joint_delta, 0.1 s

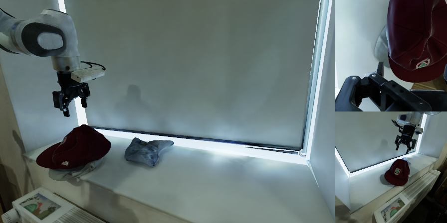R joints 7 2 -1 -128 16 141 -97, 572 91 232, 17 18 -97, -99 0 -17, 88. Camera 69 -460 362, 92 31 -23, 30 -95 -7

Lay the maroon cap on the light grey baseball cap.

R500504497508479481525500
